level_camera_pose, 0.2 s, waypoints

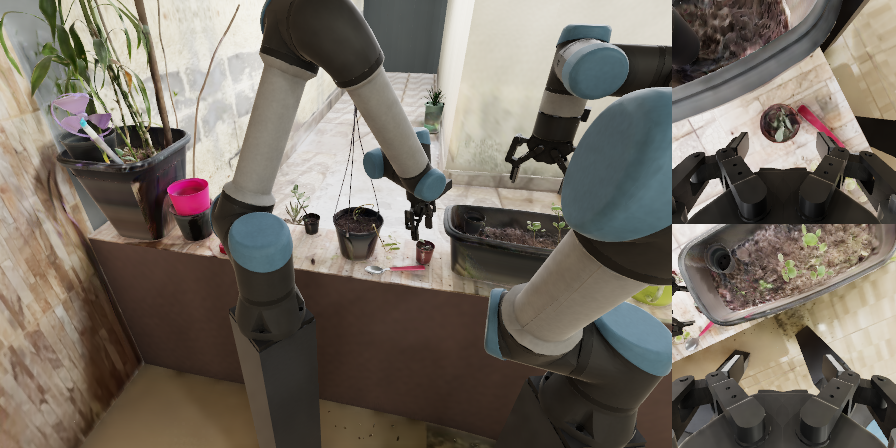R 433 357 703, 0 100 -2, 80 -1 -60, 85. L 257 611 898, 16 98 -14, -64 0 -77, 75. Camera 712, 0 55 84, 100 0 0
R608589426500600498580499440085 L564653474516598486436500423075

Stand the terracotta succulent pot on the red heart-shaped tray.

L565654474517598486435500424076
